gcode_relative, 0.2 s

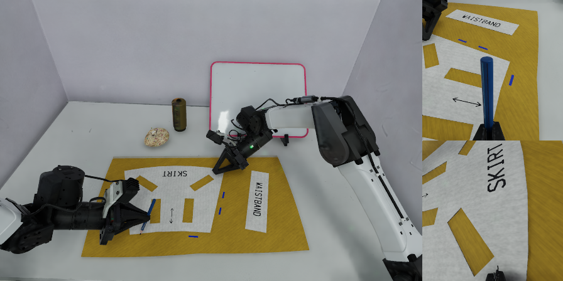R 390 -56 17, -30 77 -56, 88 -1 -48, 0. L 185 134 79, 22 -89 -40, -97 -24 0, 6. Camera -178 16 620, 76 -6 -65, -5 -100 4

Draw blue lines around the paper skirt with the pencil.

T2 G91 G1 X-1.7 Y14.5 Z1.0 A-0.4 B-0.1 C-0.5 S0.0
